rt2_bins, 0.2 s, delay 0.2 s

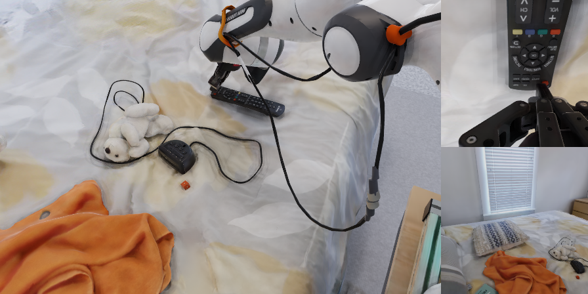R 692 -398 29, 35 3 -94, -1 100 2, 0. Camera 252 423 840, 30 -59 -75, -89 -46 0

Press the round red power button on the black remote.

0 125 128 124 128 128 128 255
